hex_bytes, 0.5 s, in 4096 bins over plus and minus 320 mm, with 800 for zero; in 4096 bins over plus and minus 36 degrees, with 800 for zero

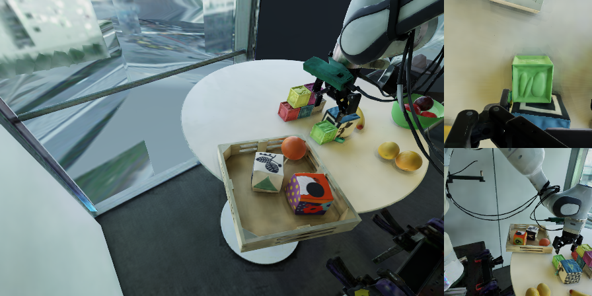R 338 421 556, 1 100 -3, -43 3 90, 87. Camera 518, 0 72 69, 100 0 0

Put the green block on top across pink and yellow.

8018017FC7F67F9803014
